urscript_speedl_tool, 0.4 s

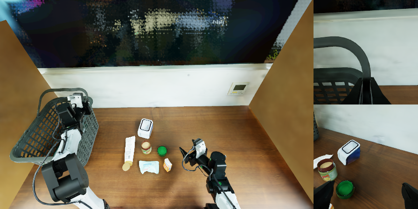R 154 685 344, -51 22 83, 85 1 53, 79. L -434 565 577, -2 12 99, 100 3 2, 11. Camera 894, -1 73 69, 100 2 0

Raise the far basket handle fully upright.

speedl(in_tool([0.000, 0.000, 0.000, 0.00, 0.00, 0.00]), a=5) # right
rq_move(51) # right
speedl(in_tool([0.008, -0.002, -0.005, 0.00, 0.12, 0.01]), a=5) # left
rq_move(243) # left
